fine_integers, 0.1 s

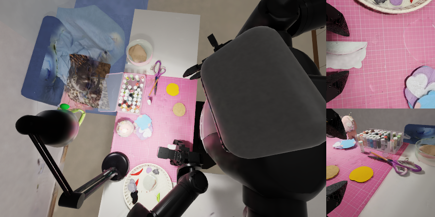R 128 -264 111, 75 33 -58, -53 -23 -82, 85. L 168 127 4, 25 -3 -97, -11 -99 1, 72. Camera 225 61 882, 2 -19 -98, -100 -8 0
12784,-26390,11125,-18917,12402,-6429,8467,16783,12727,413,30903,-1750,4035,7238

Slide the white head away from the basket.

12784,-26376,11129,-18921,12411,-6447,8495,16810,12772,511,30926,-1775,4014,6296
